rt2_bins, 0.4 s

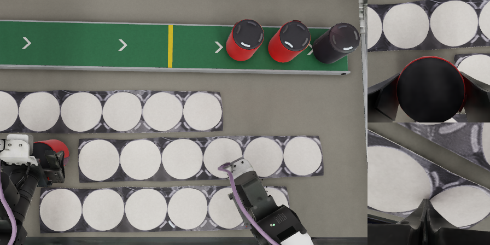R 166 -215 16, 14 5 -99, 45 -89 2, 0. L 302 301 100, 79 -2 -61, -2 -100 0, 81. Camera 303 -12 878, 10 -3 -99, 1 -100 3

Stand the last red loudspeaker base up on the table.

0 128 128 128 128 128 128 255 127 128 121 128 130 128 88
